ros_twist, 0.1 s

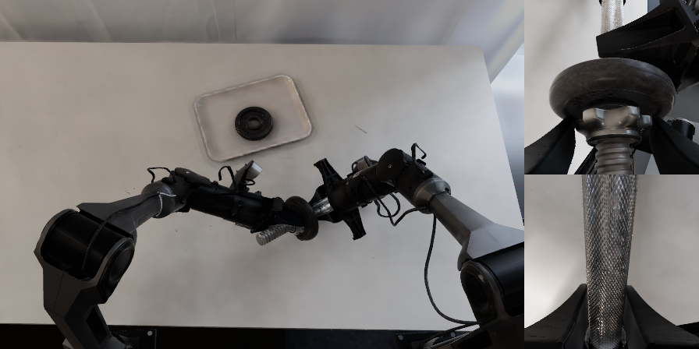R 278 -82 101, -2 53 -85, -84 -46 -27, 25. L 241 -22 125, -12 -88 -46, -9 -46 89, 55. Camera -14 21 930, 41 1 -91, 1 -100 -1

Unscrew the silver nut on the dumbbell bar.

right_twist: {linear: {x: 0.004, y: -0.004, z: 0.001}, angular: {x: 0.00, y: 0.01, z: -0.03}}
right_gripper: {position: 0.000}
left_twist: {linear: {x: 0.000, y: 0.000, z: 0.000}, angular: {x: 0.01, y: 0.02, z: -0.02}}
left_gripper: {position: 0.030}
